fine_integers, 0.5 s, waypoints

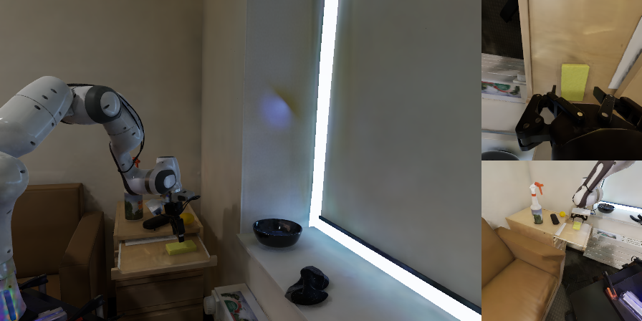R 686 -6 17, 11 -9 -99, 61 79 -1, 90. Camera -345 -807 554, 88 45 -16, 46 -89 3
68615,-554,1726,9648,28529,-776,8951

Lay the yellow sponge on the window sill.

69487,-949,-2759,9406,28574,-682,4991
